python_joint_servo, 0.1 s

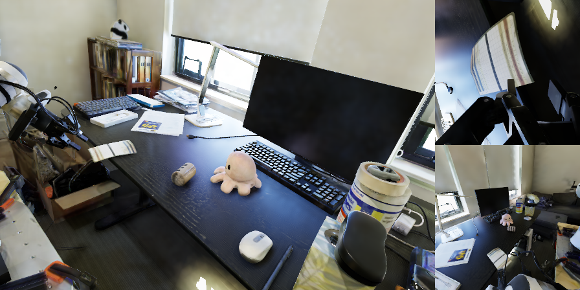R joints 83 50 -19 -108 -44 124 59, 372 389 21, 59 -57 -58, -41 40 -82, 43. Camera 43 -461 459, 73 53 -42, 64 -76 15
arm.servo_j([1.457, 0.881, -0.334, -1.886, -0.760, 2.162, 1.022])
arm.gripper.move(0.043)

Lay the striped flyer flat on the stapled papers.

arm.servo_j([1.452, 0.890, -0.333, -1.885, -0.760, 2.174, 1.025])
